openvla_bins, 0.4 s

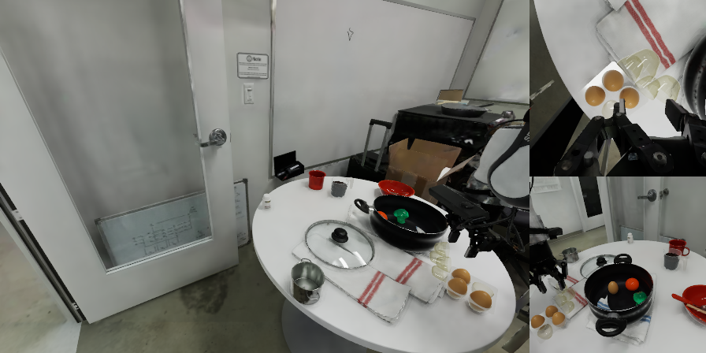R 551 198 598, 1 90 43, 2 -43 90, 51. Camera 582, 1 -89 -45

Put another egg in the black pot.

143 154 95 129 142 135 153
